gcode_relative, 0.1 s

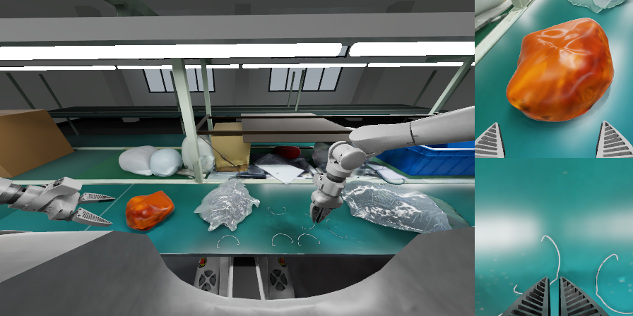R 138 -327 39, 0 0 -100, -6 -100 0, 11. L 146 582 98, 41 -41 -82, -85 -50 -18, 119. Base. Camera -245 25 580, 87 0 -49, 0 -100 -1

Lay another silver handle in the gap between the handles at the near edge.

T1 G91 G1 X1.4 Y-0.7 Z-1.1 A0.1 B0.0 C-2.4 S11.1
T2 G91 G1 X0.0 Y0.0 Z0.0 A0.0 B0.0 C0.0 S118.9
